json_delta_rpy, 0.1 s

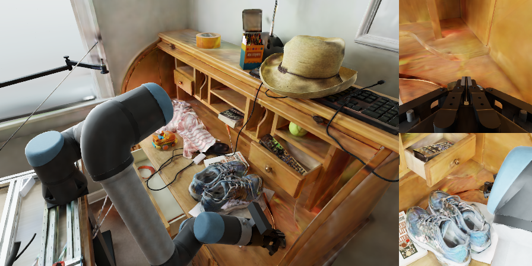R 549 -562 165, 82 -27 -51, -31 -95 0, 1. Camera 121 -761 856, 43 69 -58, 85 -53 0

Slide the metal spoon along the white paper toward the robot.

{"arm": {"position": {"x": -4.7, "y": 1.8, "z": 0.0}, "rotation": {"roll": 0.1, "pitch": -0.1, "yaw": -1.3}, "grip": 0.00}}
